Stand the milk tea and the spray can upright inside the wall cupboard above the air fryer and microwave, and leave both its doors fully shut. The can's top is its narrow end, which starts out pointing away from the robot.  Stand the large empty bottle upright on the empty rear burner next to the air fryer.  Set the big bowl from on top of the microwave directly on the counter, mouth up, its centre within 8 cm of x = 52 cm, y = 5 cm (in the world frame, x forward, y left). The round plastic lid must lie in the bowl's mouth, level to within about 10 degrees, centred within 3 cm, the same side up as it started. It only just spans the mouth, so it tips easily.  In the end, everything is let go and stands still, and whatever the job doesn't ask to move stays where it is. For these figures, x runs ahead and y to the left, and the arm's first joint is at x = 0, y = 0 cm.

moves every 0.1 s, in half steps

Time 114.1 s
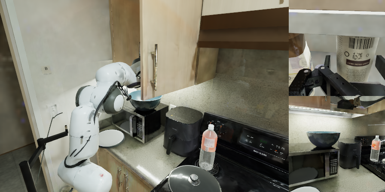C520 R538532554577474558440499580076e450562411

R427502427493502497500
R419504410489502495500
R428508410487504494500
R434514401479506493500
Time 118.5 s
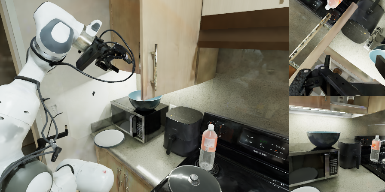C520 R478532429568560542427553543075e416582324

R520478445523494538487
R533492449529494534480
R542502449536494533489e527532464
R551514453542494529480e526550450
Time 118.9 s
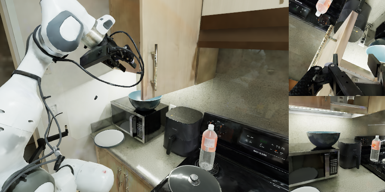C520 R485532420557566549419533549053e418584322

R553518460543494526489
R544518475540492518490
R536518483536492513489
R526514490533494510490
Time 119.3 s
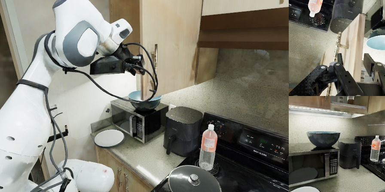C520 R494536414550563560416516552036e422591316

R520510494529494508493
R516506494525496507500
R512502497522494505500
R507498499521494503500
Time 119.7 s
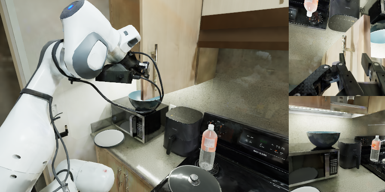C520 R498538411547559565416507554033e423596313

R506494501519494502500
R506494501519496502500
R506494501519496502500
R504494500518496504500
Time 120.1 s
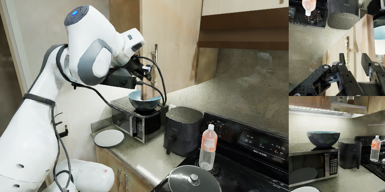C520 R500540411546557568416503554033e423598311

R502492501514494502500
R497488503513494499500
R494484504510494498500
R493484506510496498500
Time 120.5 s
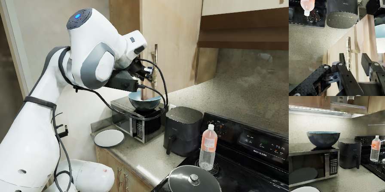C520 R501540410545556569416501554033e424599310

R493484506510496498500
R493484506510496498500
R494488504507496499500
R496492500
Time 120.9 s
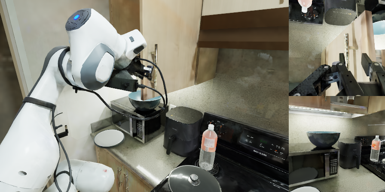C520 R500539411544554572415500553033e424600310

R498496499
hold
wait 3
R506500507
R510500513
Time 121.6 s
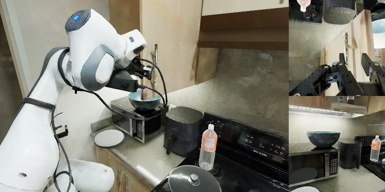C520 R500538411544553573415499552033e424600310

R523500532
R536500548
R548498565
R557498575
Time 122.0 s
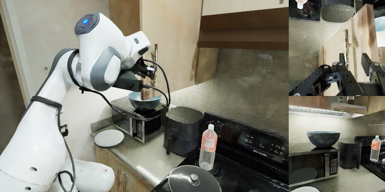C520 R504539417543552574414498551033e426598311

R558496578
R555494574495504498500
R538494567495506496500
R523492562497508497500
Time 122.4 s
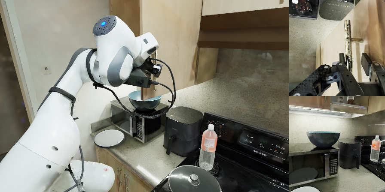C520 R509539428541552575413499549033e429592314

R495492566500508496500
R481492577502512495500
R472492593504512495500
R467496599504514495500
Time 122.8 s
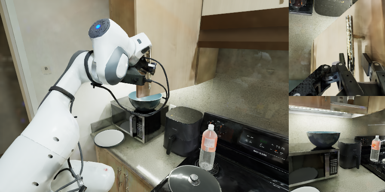C520 R503538437542549576413499549033e429590315

R470498587502514495500e472460534
R474500585502514495500
R473500582502514495500
R474500574502514495500
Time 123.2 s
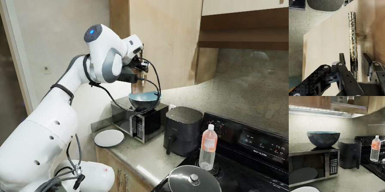C520 R497538450545546577414499551033e427586319

R474500578502512495500
R476498585502512495500
R480498581502512495500
R484498587502512495500
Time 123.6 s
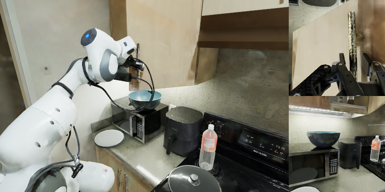C520 R492538462547543577415498552033e425581323

R486498592503514493500
R490498587503514493500
R492498593503512493500
R495498596503512493500
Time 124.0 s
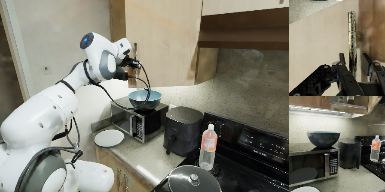C520 R488538475549540577416499554033e423576329

R499496591503512493500
R504496596505512493500
R509492600505512493500
R510490596505512493500
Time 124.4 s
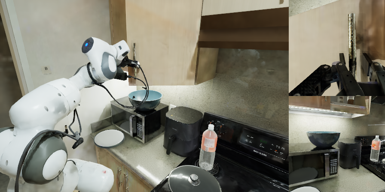C520 R487539487552536578417499556033e421570337

R515488600503512493500
R518486604503510493500
R519486600502510495500
R524486604505510493500e494456604
